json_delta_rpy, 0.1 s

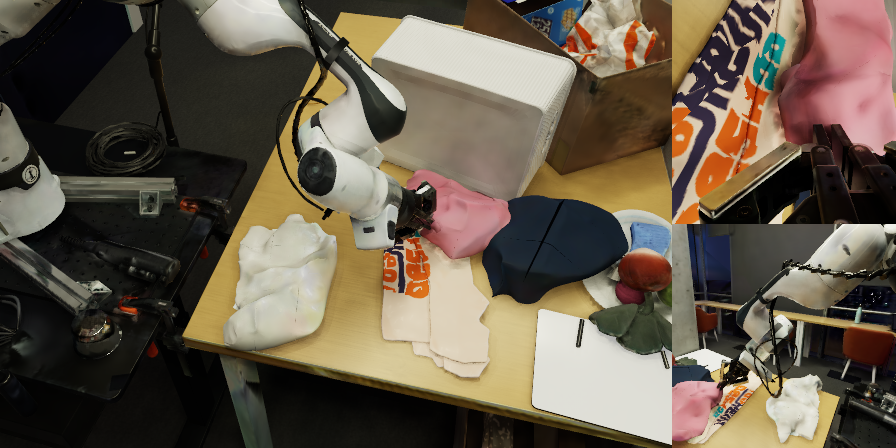R 759 189 82, 47 53 -71, 47 54 70, 9. Camera 798 -571 866, -19 66 -73, 96 28 0

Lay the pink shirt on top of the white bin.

{"arm": {"position": {"x": 0.0, "y": -1.0, "z": 25.3}, "rotation": {"roll": 0.4, "pitch": -0.2, "yaw": -0.4}, "grip": 0.00}}
